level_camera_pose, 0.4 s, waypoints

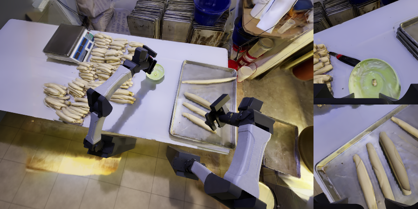R 300 601 111, -35 85 39, 77 2 64, 74. L -57 672 500, 43 65 63, 78 8 -62, 50. Camera 794, -1 95 31, 100 1 0
R575650278465585539577502564074 L486668375543565563578508438050

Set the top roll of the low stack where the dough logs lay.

L458663356533586539542524412049
